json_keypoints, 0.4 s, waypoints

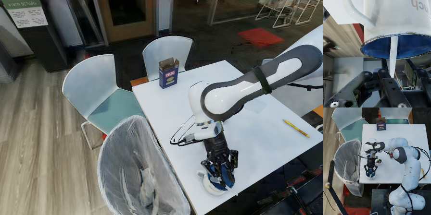R 331 283 108, -80 6 -59, -8 -100 2, 32. Camera 286 562 672, 59 -29 -76, -43 -90 2
{"arm": {"points": [427.4, 276.7, 179.2, 333.2, 309.3, 107.4, 328.9, 257.5, 108.3]}}

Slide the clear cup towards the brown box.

{"arm": {"points": [483.0, 257.1, 235.1, 401.7, 294.9, 151.3, 391.1, 244.5, 154.8]}}
